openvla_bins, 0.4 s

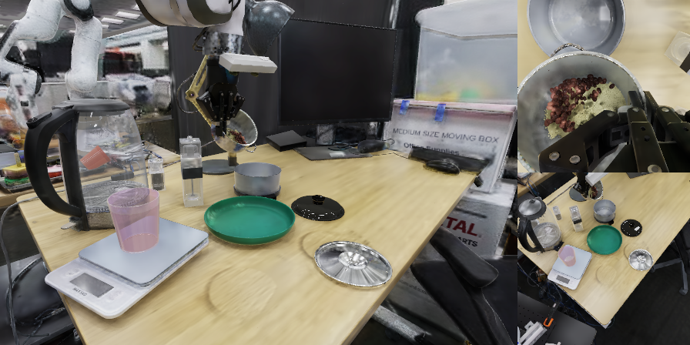R -94 -104 698, -8 93 37, -70 21 -68, 9. Camera 290, 3 -95 -32

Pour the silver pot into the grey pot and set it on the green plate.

128 128 128 128 128 128 0
